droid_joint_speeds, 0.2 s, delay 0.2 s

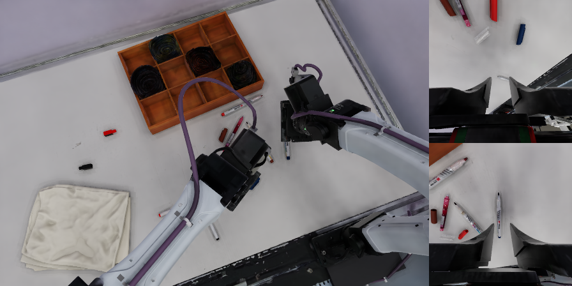R joints 9 90 50 -29 10 25, 302 -269 39, 37 -11 -92, -29 -96 0, 39. L joints -58 117 95 -57 0 1, 216 -35 81, 10 -16 -98, -86 -52 0, 42. Camera 152 4 755, 26 -9 -96, -34 -94 0

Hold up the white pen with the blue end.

[0.00, 0.06, -0.07, 0.13, 0.00, 0.00, 0.54, 0.00, 0.00, 0.00, 0.00, 0.00, 0.00, 0.49]
